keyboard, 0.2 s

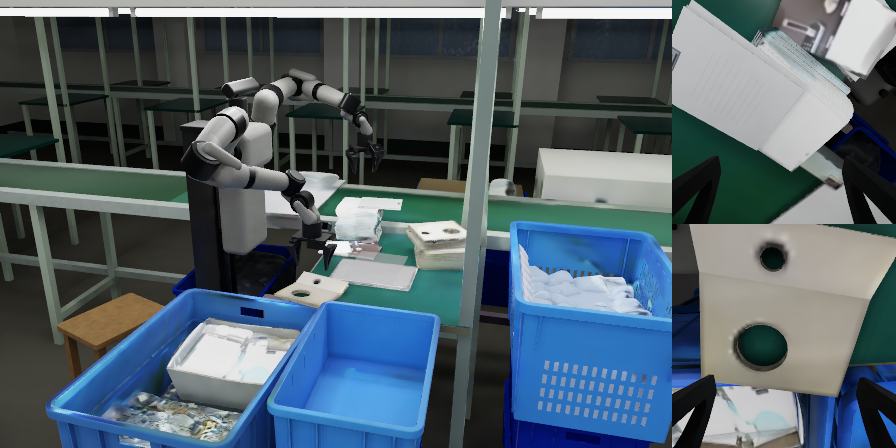R -70 706 1589, -1 100 -2, 93 0 -36, 89. L 103 548 2069, 0 100 -1, -91 -1 -42, 78. Camera 812, 0 34 94, 100 0 0

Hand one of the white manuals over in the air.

L> d8 f6 w7 k2 q4 j2 x4
